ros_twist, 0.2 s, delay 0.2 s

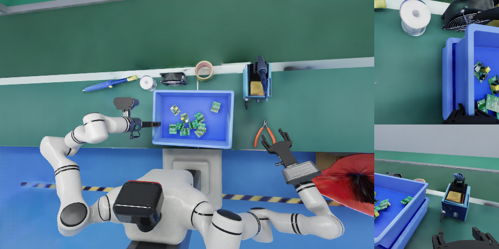R 230 -427 181, 75 29 -60, 36 -93 0, 62. L 279 69 122, 0 -31 -95, -5 -95 31, 6. Camera 294 -203 933, -2 16 -99, -1 -99 -16

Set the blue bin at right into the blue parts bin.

right_twist: {linear: {x: 0.000, y: 0.000, z: 0.000}, angular: {x: 0.00, y: 0.00, z: 0.00}}
right_gripper: {position: 0.062}
left_twist: {linear: {x: 0.002, y: 0.000, z: -0.028}, angular: {x: 0.01, y: 0.01, z: 0.01}}
left_gripper: {position: 0.000}
